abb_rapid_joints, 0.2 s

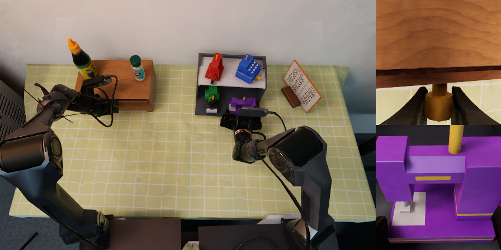R joints 33 121 -41 47 -51 -13, 409 -157 21, 85 -7 -52, -8 -100 0, 83. L joints 13 109 -65 -41 46 37, 388 299 76, 28 -37 -89, 2 -92 39, 16. Camera -13 19 861, 40 2 -91, 2 -100 -1
T_ROB_R: MoveAbsJ [32.8,121.2,-41.1,47.2,-50.7,-13.3], vmax, fine, tool0;
T_ROB_R: g_MoveTo 83.1;
T_ROB_L: MoveAbsJ [13.1,108.6,-64.5,-41.1,46.0,37.5], vmax, fine, tool0;
T_ROB_L: g_MoveTo 16.1;

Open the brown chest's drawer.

T_ROB_R: g_MoveTo 82.5;
T_ROB_L: MoveAbsJ [15.0,103.6,-56.2,-42.6,45.1,42.1], vmax, fine, tool0;
T_ROB_L: g_MoveTo 0.0;
